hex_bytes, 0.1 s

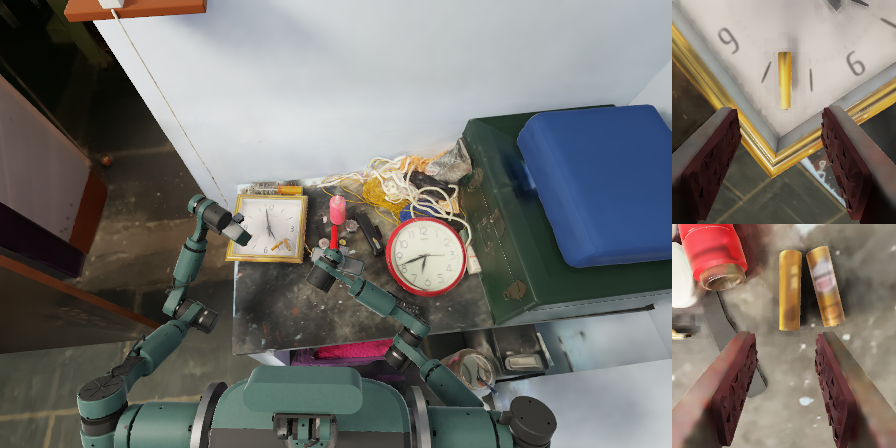R 6 1124 407, 8 97 25, 95 0 -31, 26. L -326 1061 492, 10 98 15, 80 1 -59, 37. Camera 1179, -1 89 45, 100 1 0

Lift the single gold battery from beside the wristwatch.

7FE806804800800800B04800800800800800800930
